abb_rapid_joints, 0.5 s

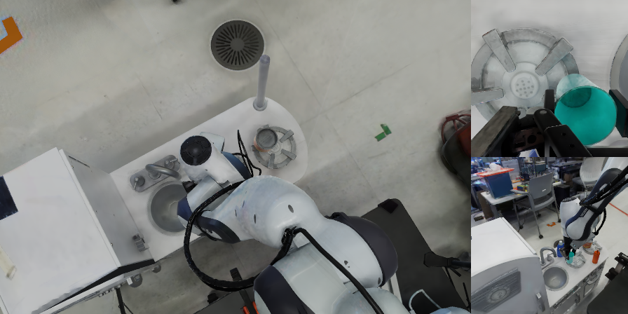R joints 1 79 8 -78 -18 152 16, 605 100 88, -8 0 -100, -5 100 1, 48. Camera 434 110 1351, 16 -8 -98, -45 -89 0
MoveAbsJ [0.8,79.3,8.0,-78.1,-17.9,152.0,15.8], vmax, fine, tool0;
g_MoveTo 48.2;

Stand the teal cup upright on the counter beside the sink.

MoveAbsJ [4.2,76.3,6.0,-90.5,-17.4,159.8,23.4], vmax, fine, tool0;
g_MoveTo 9.0;
